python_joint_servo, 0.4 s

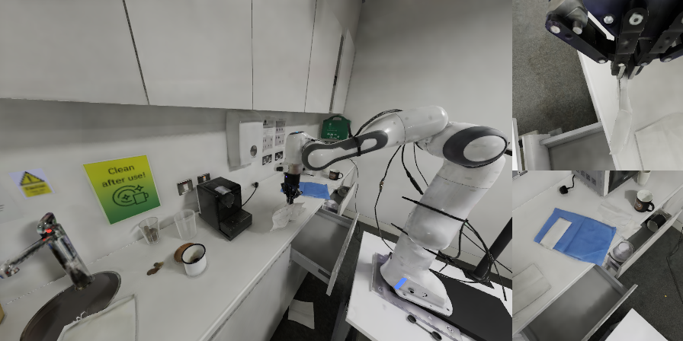R joints -10 -5 30 -116 4 112 -52, 497 197 201, 0 0 -100, 95 -31 0, 9. Camera 220 784 605, 61 -71 -35, -76 -65 0
arm.servo_j([-0.170, -0.092, 0.526, -2.026, 0.064, 1.954, -0.915])
arm.gripper.move(0.009)

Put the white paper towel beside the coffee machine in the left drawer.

arm.servo_j([-0.179, -0.102, 0.534, -2.031, 0.068, 1.951, -0.920])
arm.gripper.move(0.001)
